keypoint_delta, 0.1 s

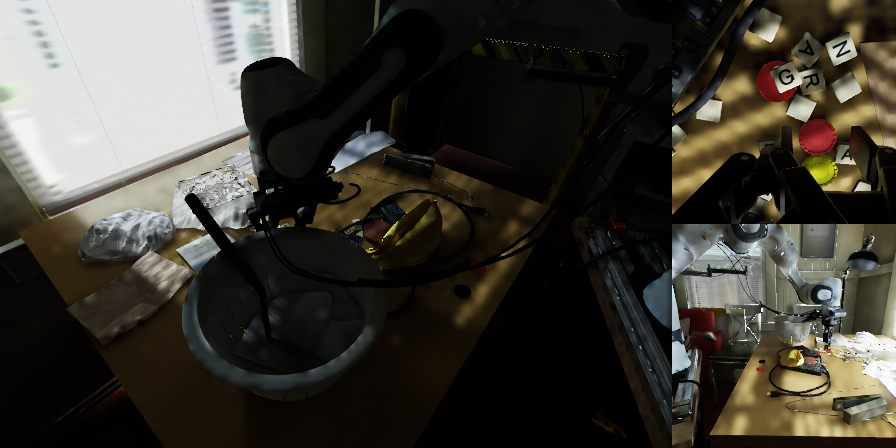R -100 487 526, 1 100 -1, -92 1 -40, 46. Camera 520, 0 65 76, 100 0 0

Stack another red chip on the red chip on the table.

R497515502494500499502500502
